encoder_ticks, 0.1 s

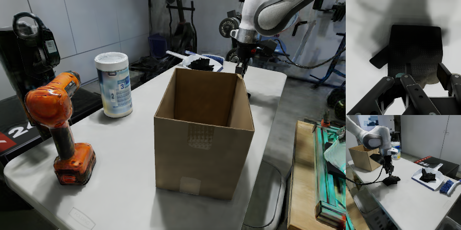R joints -13 -8 2 -145 0 137 -12, 441 -85 80, 0 0 -100, 0 100 0, 42. Camera 305 753 434, 39 -73 -56, -87 -49 3
1904,1952,2069,403,2052,3605,1913,42

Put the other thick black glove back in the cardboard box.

1903,1961,2067,400,2053,3617,1908,42
